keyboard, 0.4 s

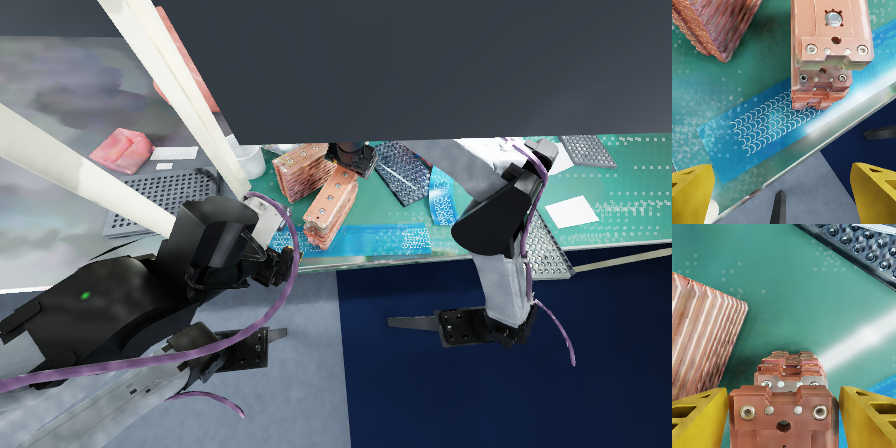R 57 402 357, 12 93 35, 89 6 -46, 60. L -102 388 138, 29 78 56, 89 0 -46, 76. Camera 557, 4 90 43, 100 -5 0

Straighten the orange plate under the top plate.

R> a1 f12 s2 k1 l2 x41
